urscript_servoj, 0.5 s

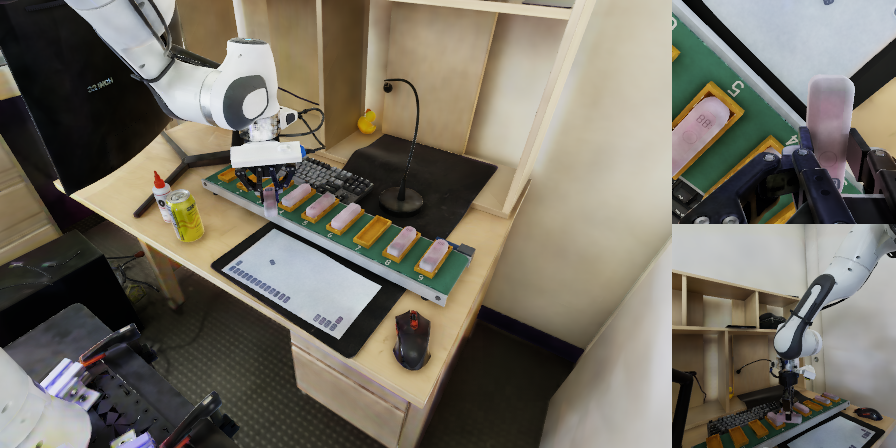R joints -3 23 11 -120 -6 143 -34, 579 84 113, 1 1 -100, -70 71 1, 29. Camera 86 -468 632, 62 45 -64, 58 -81 -1
servoj([-0.0582, 0.3935, 0.1984, -2.0969, -0.1032, 2.4941, -0.5943])
rq_move(170)

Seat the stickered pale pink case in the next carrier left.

servoj([0.1001, 0.5127, 0.1550, -1.8994, -0.1133, 2.4043, -0.2241])
rq_move(254)
